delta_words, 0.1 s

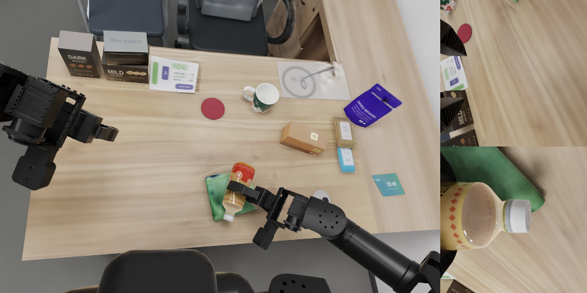R 237 879 166, -55 74 39, -72 -66 23, 76. L -145 631 251, 16 94 31, -92 2 40, 54. Camera 946, 20 92 33, 98 -21 0

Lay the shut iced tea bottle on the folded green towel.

R right 2 down 5 near 1 tipaway 0 close 41 L tipaway 0 open 1
